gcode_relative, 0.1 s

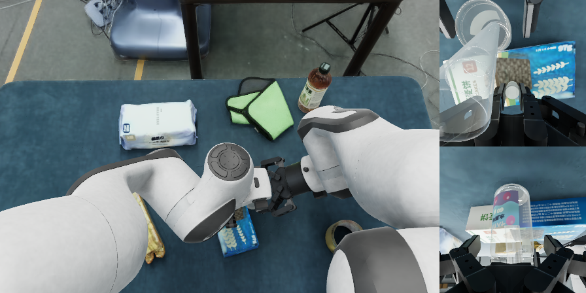R 373 -145 84, -9 77 -64, -99 -11 1, 85. L 337 -67 95, -1 0 -100, -99 -10 1, 18. Camera 167 -51 885, 40 0 -92, -4 -100 -1

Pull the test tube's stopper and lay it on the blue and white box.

T1 G91 G1 X0.0 Y0.0 Z0.0 A0.0 B0.0 C0.0 S85.0
T2 G91 G1 X-0.4 Y0.0 Z-0.5 A0.0 B0.0 C0.0 S0.0
